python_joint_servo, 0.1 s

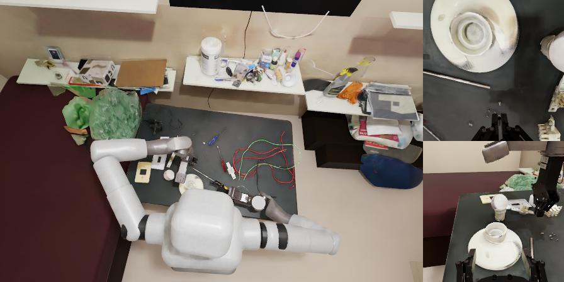R joints -8 67 -53 -120 23 -20 15, 194 -15 100, 22 95 -21, 97 -23 0, 70. L joints -100 34 119 -107 13 -27 -62, 339 107 83, 0 0 -100, 17 99 0, 5. Camera 25 -13 1238, 36 1 -93, 6 -100 2
right.servo_j([-0.146, 1.161, -0.927, -2.087, 0.399, -0.350, 0.259])
right.gripper.move(0.070)
left.servo_j([-1.737, 0.592, 2.072, -1.869, 0.229, -0.468, -1.073])
left.gripper.move(0.005)

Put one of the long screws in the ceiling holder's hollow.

left.servo_j([-1.778, 0.606, 2.112, -2.001, 0.243, -0.412, -1.062])
left.gripper.move(0.000)
